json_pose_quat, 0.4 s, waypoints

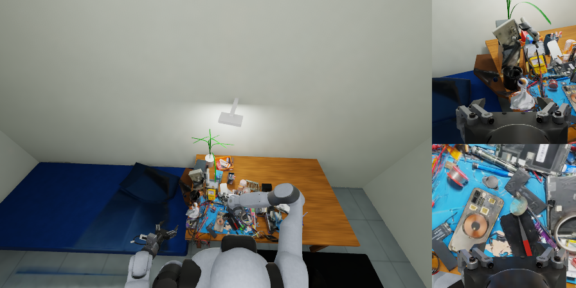R 404 -70 68, -1 -1 -100, 22 -98 0, 87. L 305 325 261, 79 -23 -56, -28 -96 -1, 90. Camera -48 72 1364, 69 -1 -72, 3 -100 3
{"right": {"position": [0.404, -0.070, 0.068], "rotation": [0.002, 0.994, 0.111, -0.008], "gripper": 0.087}, "left": {"position": [0.305, 0.325, 0.261], "rotation": [0.062, 0.875, -0.129, 0.463], "gripper": 0.090}}

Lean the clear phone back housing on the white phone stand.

{"right": {"position": [0.421, -0.008, 0.063], "rotation": [0.001, 0.994, -0.105, -0.001], "gripper": 0.090}}
